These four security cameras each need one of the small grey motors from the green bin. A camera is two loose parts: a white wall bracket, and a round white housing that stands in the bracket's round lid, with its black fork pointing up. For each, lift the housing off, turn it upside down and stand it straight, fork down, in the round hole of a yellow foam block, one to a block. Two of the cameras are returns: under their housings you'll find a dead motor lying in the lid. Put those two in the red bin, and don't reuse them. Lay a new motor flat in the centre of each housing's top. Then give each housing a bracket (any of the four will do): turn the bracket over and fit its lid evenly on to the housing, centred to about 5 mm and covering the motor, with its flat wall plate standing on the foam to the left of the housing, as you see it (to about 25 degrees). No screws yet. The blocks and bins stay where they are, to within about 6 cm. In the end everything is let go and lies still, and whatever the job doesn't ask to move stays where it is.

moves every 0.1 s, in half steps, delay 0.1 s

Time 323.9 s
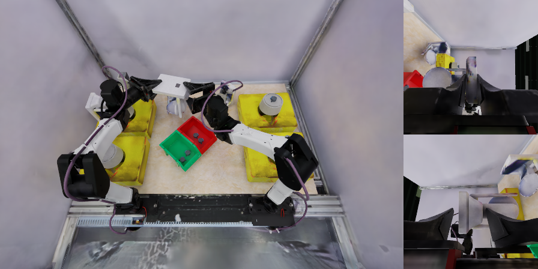C561 R479637380456500590496600499081 L451633387563503578502400501024

R503500501502500499460
R503500501502500499460
R503498501503500501460
R502498499503500501460
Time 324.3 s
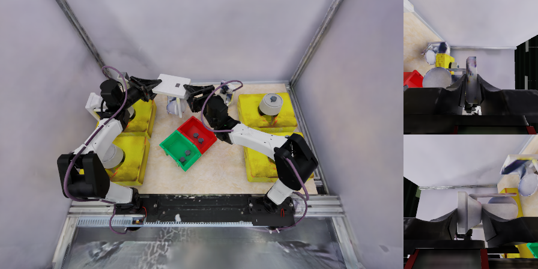C561 R479637380456500590497600498055 L451633387563503578502400502024

R502498499503500501460
R502498499
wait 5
L500500500501500502527
L500500500500500500527
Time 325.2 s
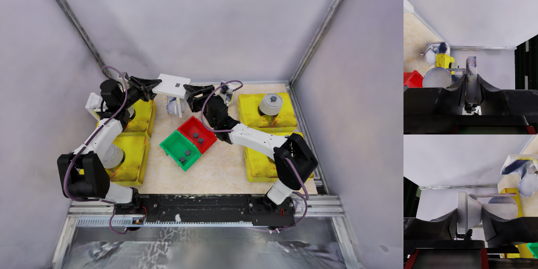C561 R479637381456500590496600498055 L451633387562502578502400501024

L500500500500500500525
hold
hold
hold
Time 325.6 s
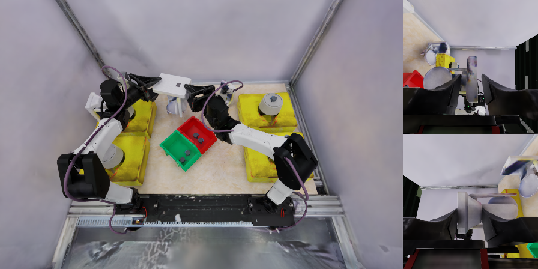C561 R479637381456499590496600499055 L451633387562502578502400501050

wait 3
R525500488 L472494511501498502500
R551502477 L446488521503496501500
R574496481501502480490 L451496511505500513500
R587476491505504464490 L460506503508500525500
R582474510506504439490 L518548476503506544500
